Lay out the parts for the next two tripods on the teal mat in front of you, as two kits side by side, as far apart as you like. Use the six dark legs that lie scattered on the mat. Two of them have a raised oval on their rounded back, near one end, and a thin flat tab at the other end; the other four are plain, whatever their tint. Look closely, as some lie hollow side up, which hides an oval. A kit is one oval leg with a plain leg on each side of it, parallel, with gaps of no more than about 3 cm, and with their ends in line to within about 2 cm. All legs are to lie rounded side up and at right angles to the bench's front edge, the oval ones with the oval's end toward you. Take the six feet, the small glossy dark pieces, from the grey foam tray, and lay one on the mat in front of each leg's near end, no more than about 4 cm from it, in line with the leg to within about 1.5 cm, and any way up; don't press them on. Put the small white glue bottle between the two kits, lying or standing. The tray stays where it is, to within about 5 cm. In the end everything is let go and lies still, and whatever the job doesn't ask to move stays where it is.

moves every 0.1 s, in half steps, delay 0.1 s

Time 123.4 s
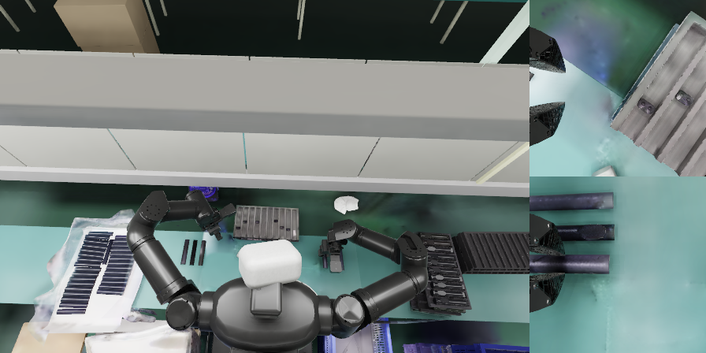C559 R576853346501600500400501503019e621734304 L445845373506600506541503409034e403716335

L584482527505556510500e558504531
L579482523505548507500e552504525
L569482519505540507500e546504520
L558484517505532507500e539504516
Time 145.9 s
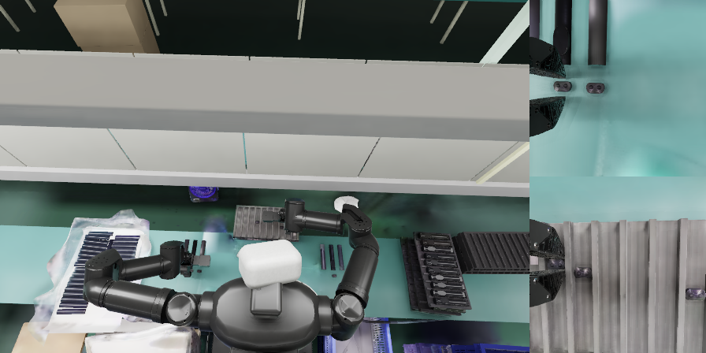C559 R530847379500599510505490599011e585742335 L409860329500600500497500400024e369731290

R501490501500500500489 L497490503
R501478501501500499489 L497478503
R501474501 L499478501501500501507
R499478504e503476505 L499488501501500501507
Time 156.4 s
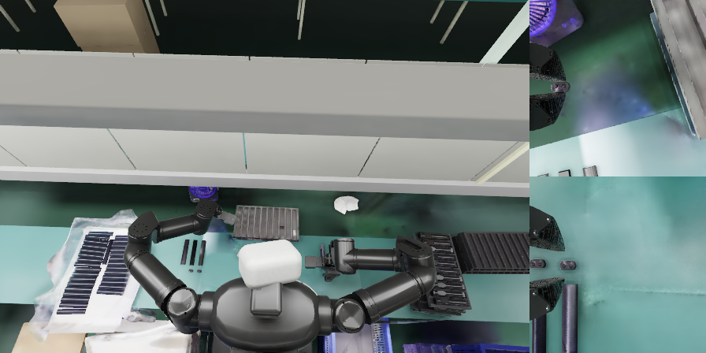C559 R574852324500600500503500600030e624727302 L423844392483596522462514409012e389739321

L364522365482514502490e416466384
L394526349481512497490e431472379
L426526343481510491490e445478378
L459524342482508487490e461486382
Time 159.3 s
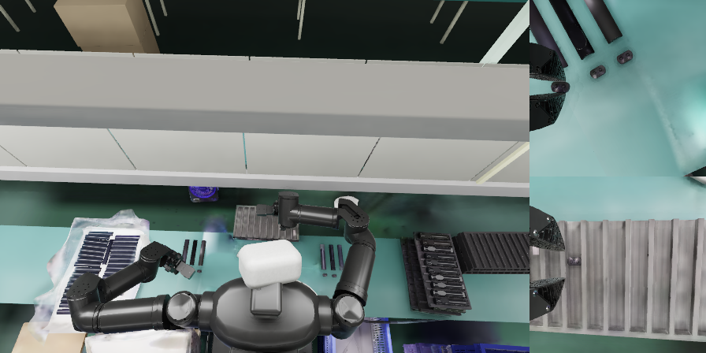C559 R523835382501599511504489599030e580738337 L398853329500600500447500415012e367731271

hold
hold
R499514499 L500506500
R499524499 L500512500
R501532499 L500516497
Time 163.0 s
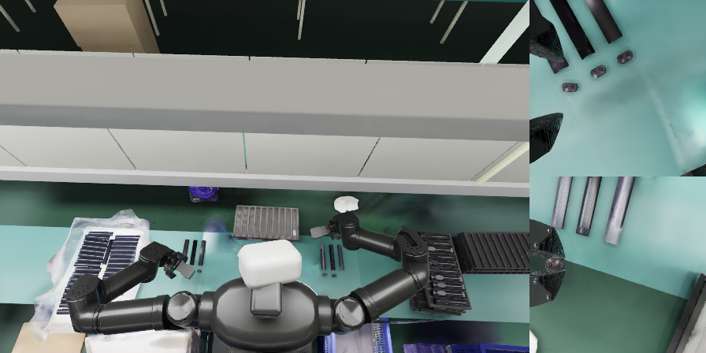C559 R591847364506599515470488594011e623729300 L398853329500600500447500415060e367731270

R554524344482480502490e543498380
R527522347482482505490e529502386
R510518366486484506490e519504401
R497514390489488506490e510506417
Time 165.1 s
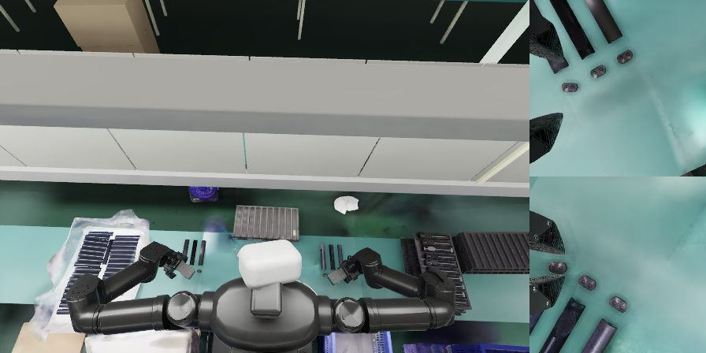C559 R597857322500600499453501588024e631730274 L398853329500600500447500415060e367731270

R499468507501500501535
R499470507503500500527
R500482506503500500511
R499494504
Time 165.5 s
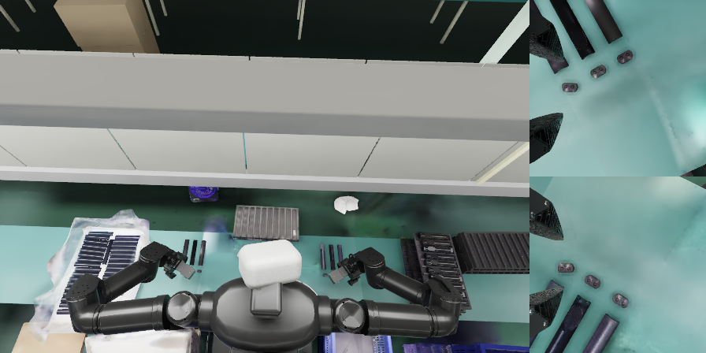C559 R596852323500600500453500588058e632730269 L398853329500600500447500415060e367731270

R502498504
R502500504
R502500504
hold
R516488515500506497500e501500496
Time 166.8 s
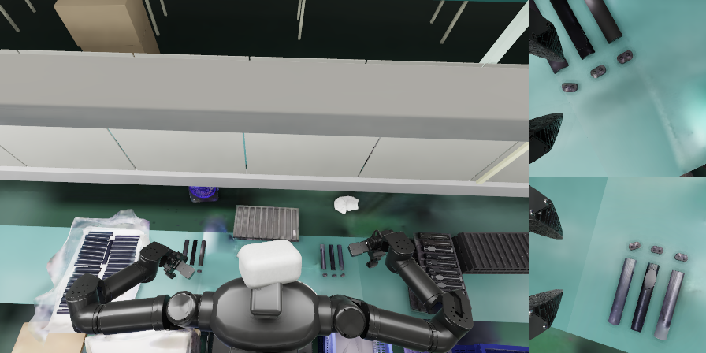C559 R617830338501600500477500597059e631732260 L398853329500600500447500415060e367731270

hold
hold
L472478526499490501500e500498497
L418420574499470504500e499496489
L382364611503454503500e500494479
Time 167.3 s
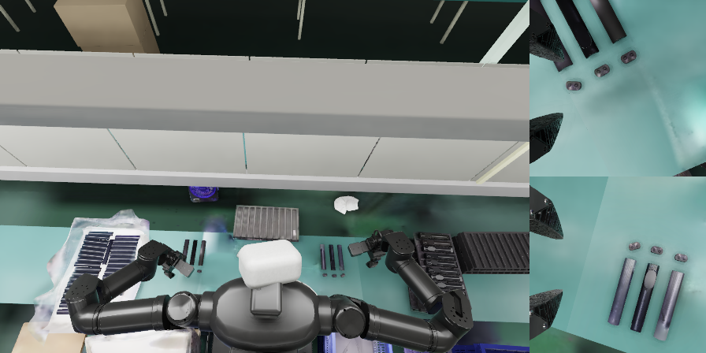C559 R617830338501600500477500597059e631732260 L394849331500600498452498412060e367731270

L404370599507460498500e500496482
L453432552507482498500e501498490
L487482515
hold
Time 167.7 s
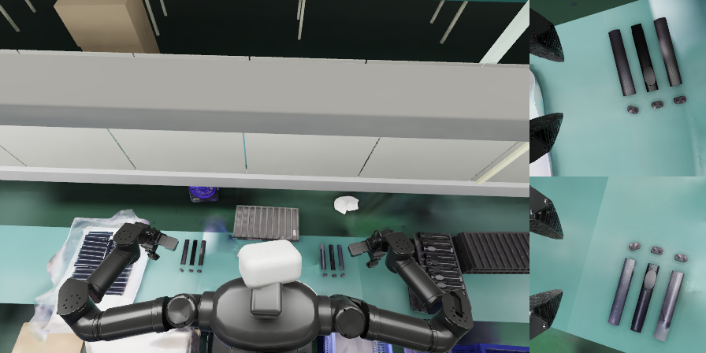C559 R617830338501600500477500597059e631732260 L379831345500600500471500404060e367730267

hold
hold
hold
hold
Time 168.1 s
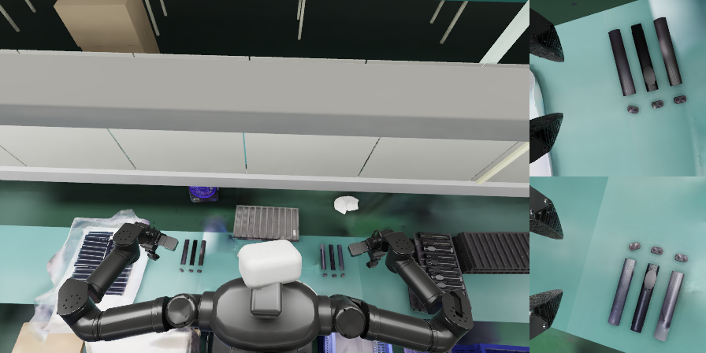C559 R617830338501600500477500597059e631732260 L379831345500600500471500404060e367730267

hold
hold
hold
hold
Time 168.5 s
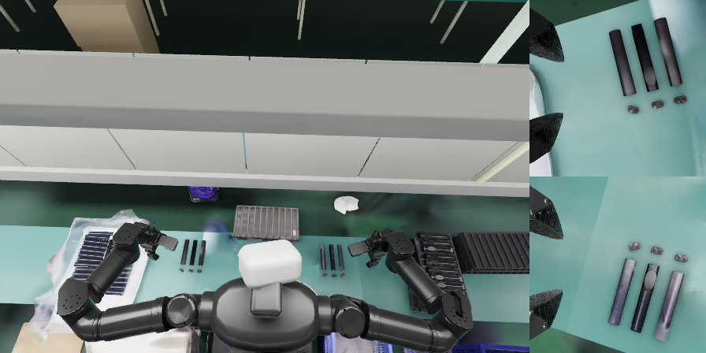C559 R617830338501600500477500597059e631732260 L379831345500600500471500404060e367730267

hold
hold
hold
hold
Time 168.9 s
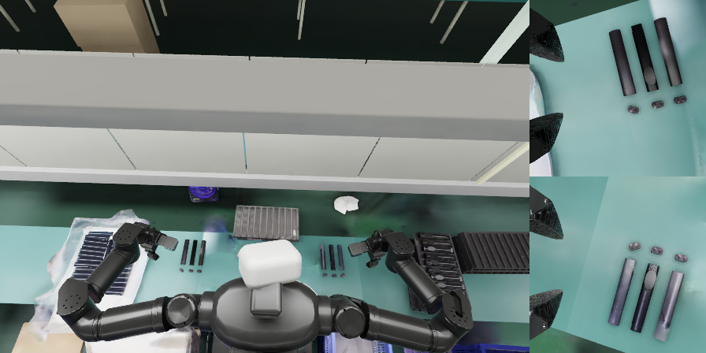C559 R617830338501600500477500597059e631732260 L379831345500600500471500404060e367730267

done
